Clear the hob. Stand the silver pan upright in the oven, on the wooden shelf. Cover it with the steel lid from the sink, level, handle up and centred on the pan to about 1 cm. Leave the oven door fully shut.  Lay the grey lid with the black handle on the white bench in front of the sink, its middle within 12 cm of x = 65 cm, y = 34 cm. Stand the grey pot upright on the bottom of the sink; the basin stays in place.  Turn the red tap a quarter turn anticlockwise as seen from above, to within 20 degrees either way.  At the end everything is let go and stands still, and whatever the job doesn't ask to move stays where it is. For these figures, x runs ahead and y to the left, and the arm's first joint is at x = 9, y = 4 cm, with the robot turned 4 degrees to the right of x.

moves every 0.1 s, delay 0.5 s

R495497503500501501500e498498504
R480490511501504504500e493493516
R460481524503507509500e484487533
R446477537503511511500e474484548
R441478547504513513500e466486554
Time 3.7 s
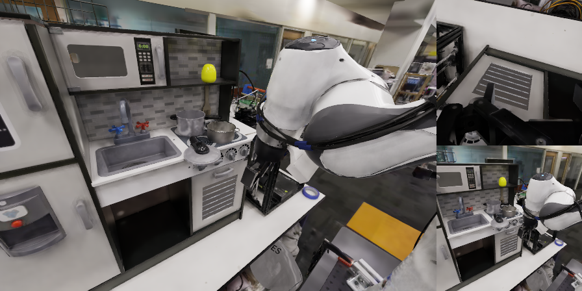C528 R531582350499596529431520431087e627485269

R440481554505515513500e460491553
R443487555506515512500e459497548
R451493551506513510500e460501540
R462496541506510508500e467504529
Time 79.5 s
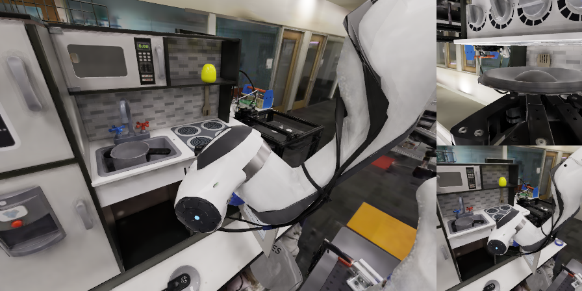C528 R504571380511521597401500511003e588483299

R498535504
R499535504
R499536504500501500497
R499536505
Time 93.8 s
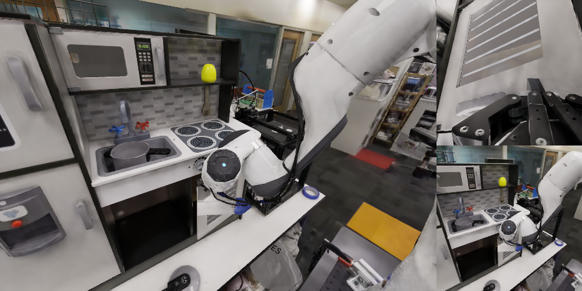C528 R499619386494574567400500490001e580489316

R494503507
R495502505502499501500
R495501505
R494501507502499500500
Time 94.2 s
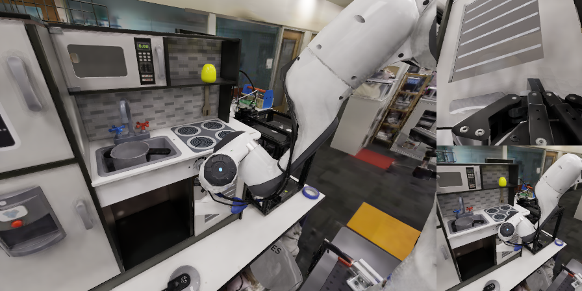C528 R496620390492571570401501488001e577491317

R494502508502500500500
R494501507502500500500
R496502504
R497501503
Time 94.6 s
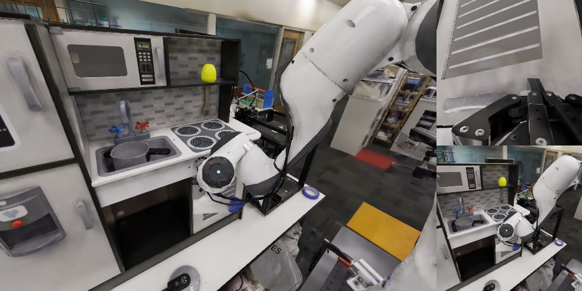C528 R494620392491569572401500487001e575492319

R498500503
R498499503
R498499503
R498499503
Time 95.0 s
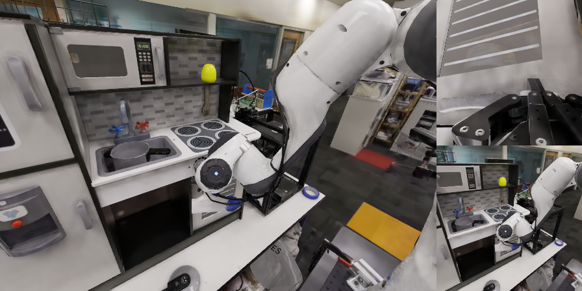C528 R492621395490568573401500486000e574493319

R498499503
R498499503
R498499503
R503495490
R509491477
R514488469499501500523
R515487470497502500523
R510488478495502499540
R509489479494502499532
R509490480495502499540
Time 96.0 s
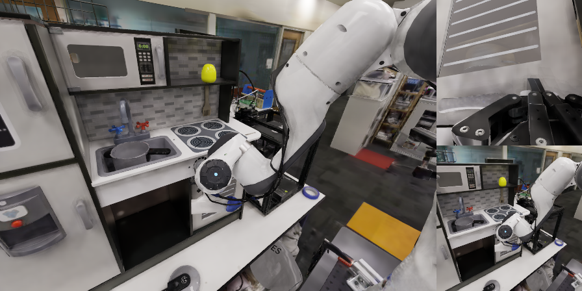C528 R492620393490568573401500486000e574493319

R508492483496501499535
R507494487497501499526
R504496493498501499517
R504497493498501500530
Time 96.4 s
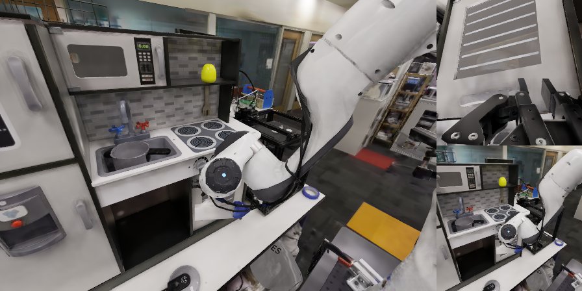C528 R497615382491571570401500488026e581488312

R504497493498501500521
R504496491498500500520
R504496492499500499511
R504497492499501499500
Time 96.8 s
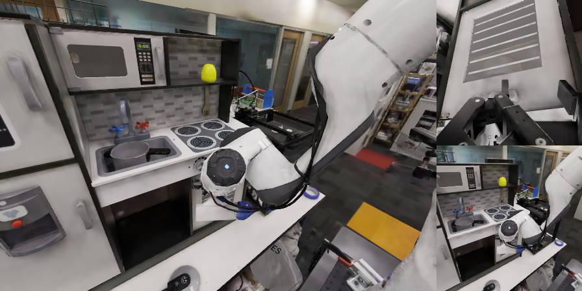C528 R499612376493574567401500490062e586485309

R504497492498501499500
R502497494
R502498497
hold
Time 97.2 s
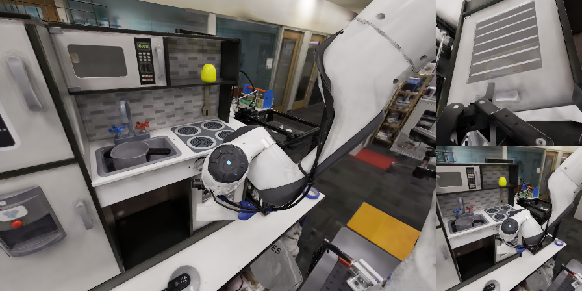C528 R500611374493575565400500490087e588484307

hold
hold
hold
hold
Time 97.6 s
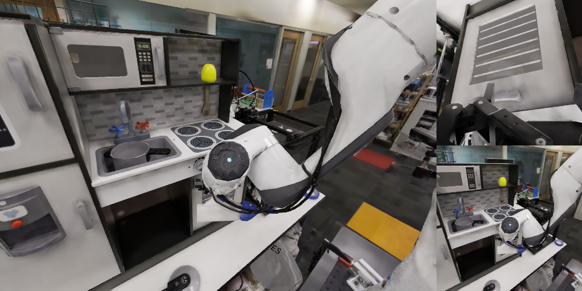C528 R501610372494576564400500491088e589483306

hold
hold
hold
hold
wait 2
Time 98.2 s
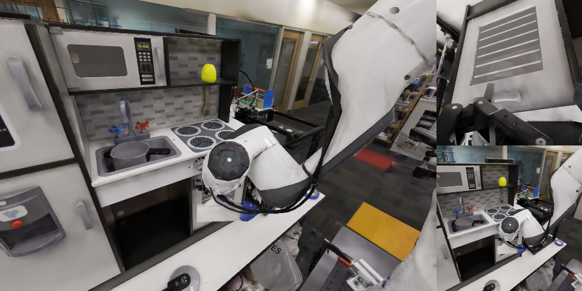C528 R501610371495577564400501491088e589483306

hold
hold
hold
hold
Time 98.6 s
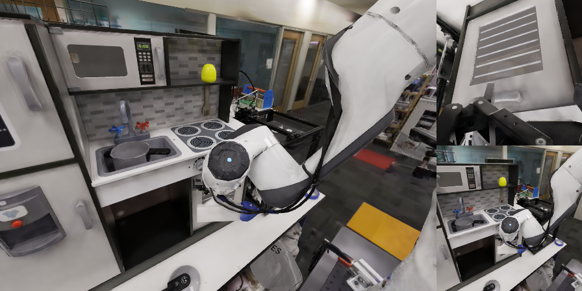C528 R501610371495577564400501491088e589483306

hold
hold
hold
hold
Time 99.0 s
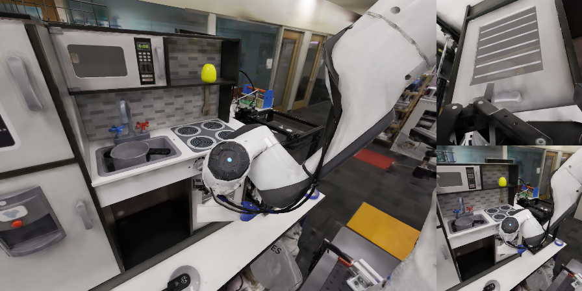C528 R501610371495577564400501491088e589483306

done
